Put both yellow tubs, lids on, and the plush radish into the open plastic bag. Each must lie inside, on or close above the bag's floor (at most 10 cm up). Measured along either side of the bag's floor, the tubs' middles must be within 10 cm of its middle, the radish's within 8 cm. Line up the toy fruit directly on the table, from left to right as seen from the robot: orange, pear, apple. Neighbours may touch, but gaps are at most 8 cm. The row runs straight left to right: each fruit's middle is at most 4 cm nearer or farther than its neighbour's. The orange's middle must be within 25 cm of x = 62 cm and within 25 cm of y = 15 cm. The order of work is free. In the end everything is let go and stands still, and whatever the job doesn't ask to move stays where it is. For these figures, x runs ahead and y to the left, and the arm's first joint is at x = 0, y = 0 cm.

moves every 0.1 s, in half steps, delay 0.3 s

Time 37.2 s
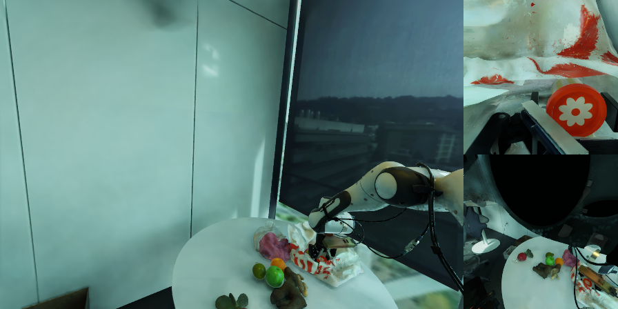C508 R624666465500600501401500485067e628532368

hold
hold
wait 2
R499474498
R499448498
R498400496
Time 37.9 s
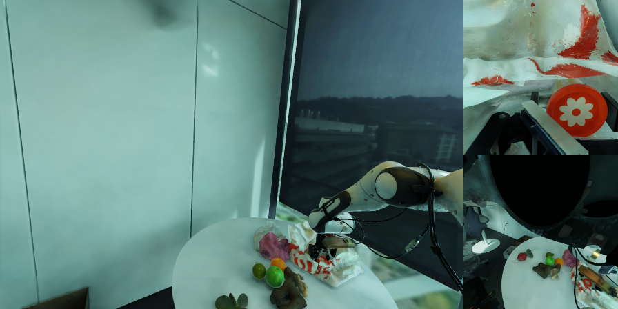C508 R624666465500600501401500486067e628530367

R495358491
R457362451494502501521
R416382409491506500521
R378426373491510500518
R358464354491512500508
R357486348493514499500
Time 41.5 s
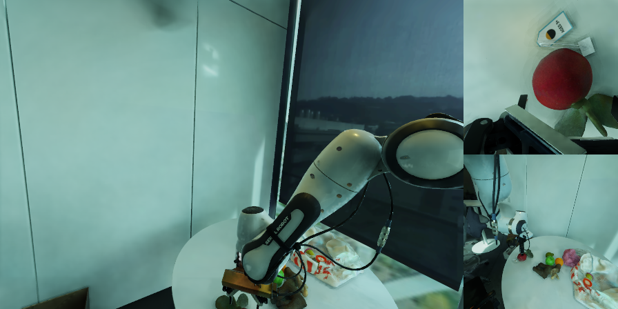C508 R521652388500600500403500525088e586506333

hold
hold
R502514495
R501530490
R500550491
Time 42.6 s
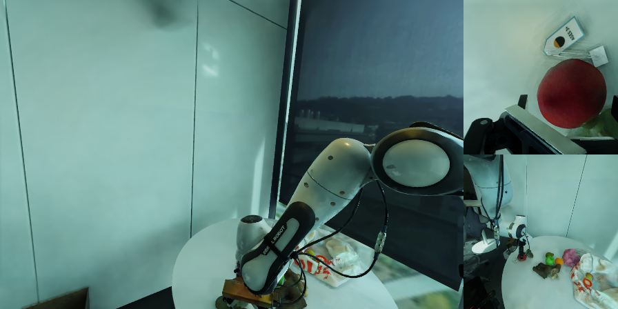C508 R522661386502600497403502524088e583510336

R492512507506500503500
R492506507506500503500
R494506506
R494504506
R494504506
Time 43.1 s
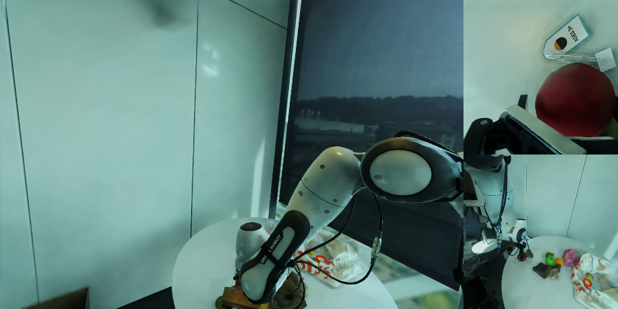C508 R522666386502600498403502524088e580514338

R496504505
R496502505
R497502504503502501460
R500502500503502501460
R500500500502502499460
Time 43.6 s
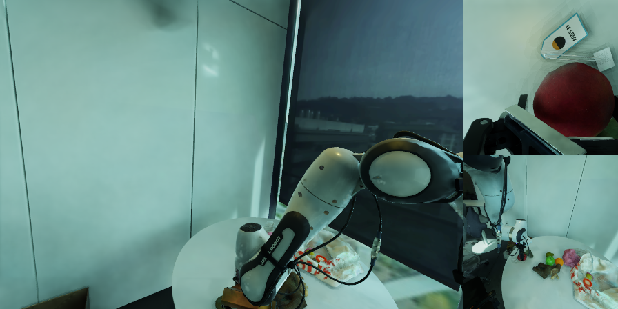C508 R521666386501600499403501524088e580514337

R502500499500502500460
R502500499500502500460
R502500499500502500460
R502500499500500500460
hold
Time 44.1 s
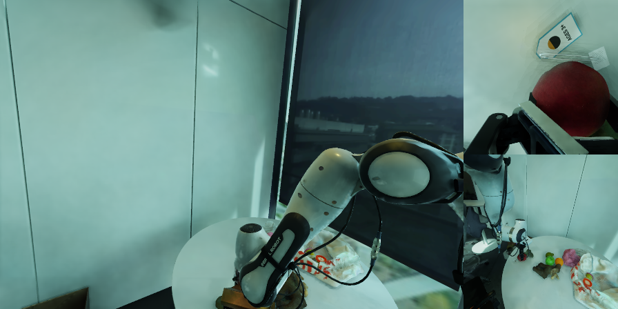C508 R520666387500600500403500524070e580514337

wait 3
R504472498
R504444498
R504402498
R504362495
R510352490
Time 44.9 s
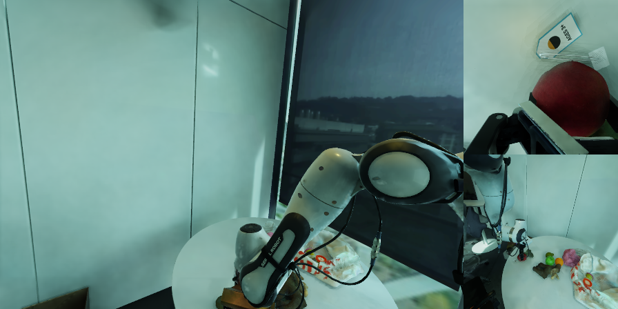C508 R520665387500600500403500524070e581512336

R515354485
R516396480494500497490
R518438479494500497490
R515470478492500498490
R512486480493500499490
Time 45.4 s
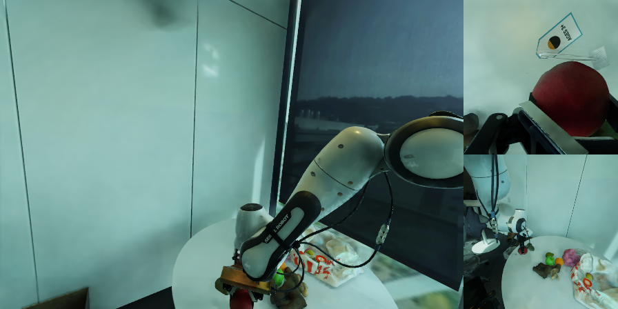C508 R519645389499600503403499524070e586504331

R509490484493500499490
R506486485495500498490
R505484488
R502484492
R502488495
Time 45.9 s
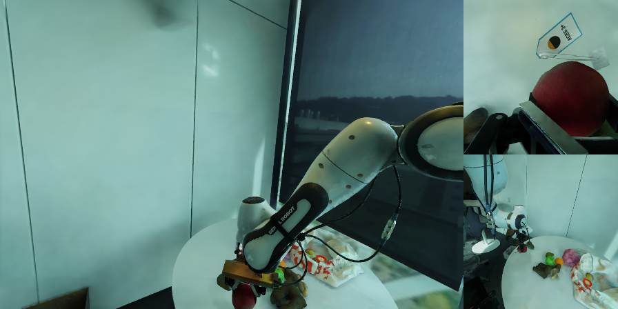C508 R520643388500600501403500525070e589501329

R502494499
hold
R503504501
R500504500
hold
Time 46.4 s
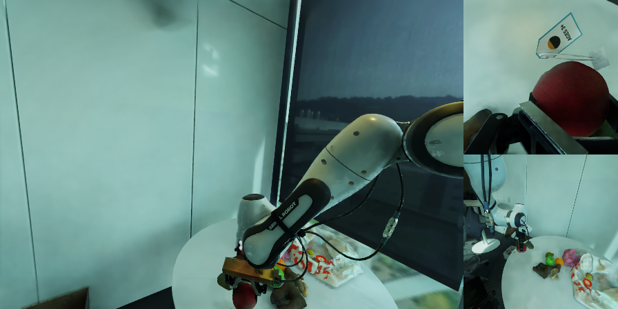C508 R521641387501600500403501525070e590500328

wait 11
R516496516
R533490532
R569484560500506500490
R601480584500510500490
R628476601500516500490
R642476605500520500490
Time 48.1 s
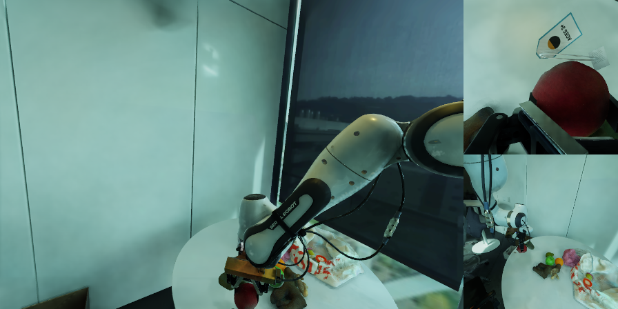C508 R524641389501600500403501524069e592500329

R646476600498522501490
R643476595498522501490
R641476591497524499490
R639476591497524499490
R634476595497524499490
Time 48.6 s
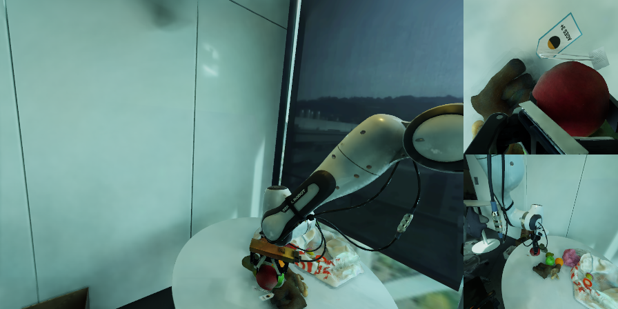C508 R548638411500600501407499537069e599499334

R632476599497522499490
R630480604497522499490
R629486607497522499490
R630492611496524497490
R629496614495524498490
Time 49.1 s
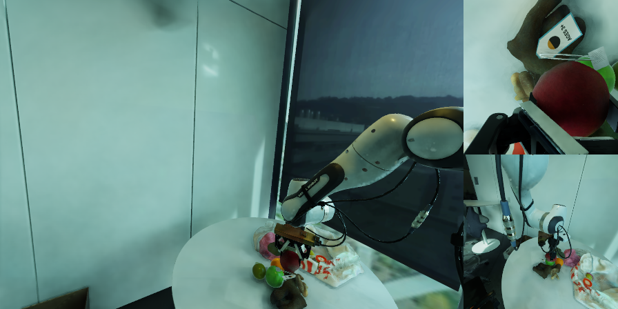C508 R575634430500600501414499551069e607499339

R628498617495524498490
R629498619496524500490
R630500620497524499490
R630500620497522499490
R630504620497522499490
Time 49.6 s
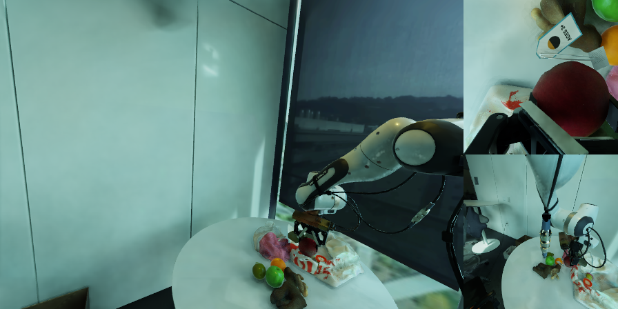C508 R601630450500600501424499564069e613504347

R629508623497522499490
R618536615496520497490
R609564607495518498490
R577600583495512498490
R550626562497506499490
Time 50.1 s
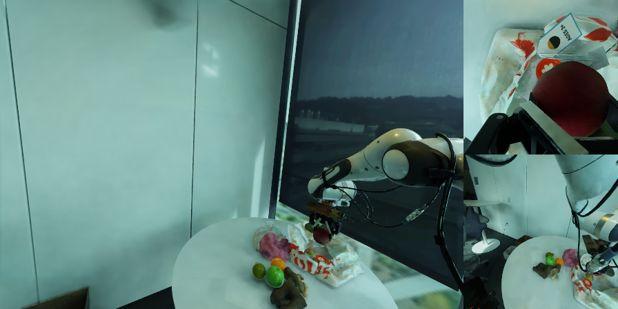C508 R626628469500600501434499575069e620516358

R524632539
R508626527
R501608527
R502592524
R505572522
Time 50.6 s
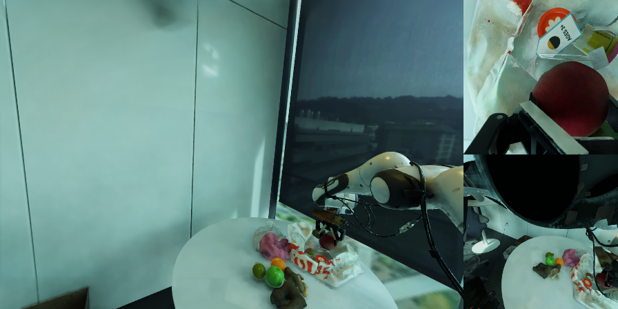C508 R636648477500600498438501579069e624533368

R508558518
R507544517
R507534517
R506524515
R506518515
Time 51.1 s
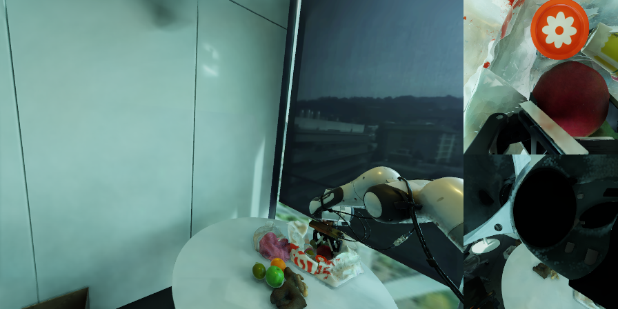C508 R636661478500600498438502578069e624542372

R505518513
R506520511
R506518511
R506518511
R505518509502502499519
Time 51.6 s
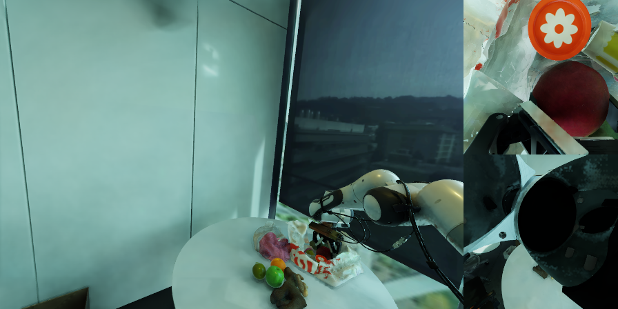C508 R636662479500600499438501578069e625544372

R505518509502502499519
R507518508502502499519
R506514506502502499512
R503504505
R499496503
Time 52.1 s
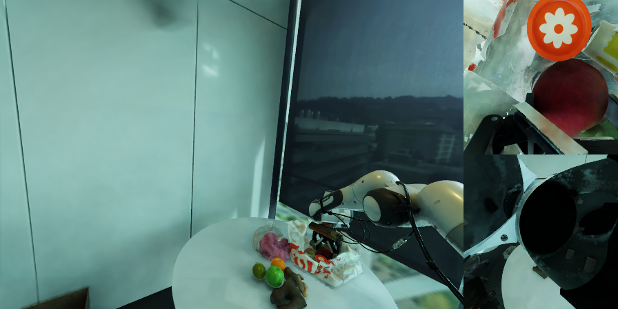C508 R636664480500600499438501578085e625545372

R498490501
R497492499
R500494496
R499496494
R501496493
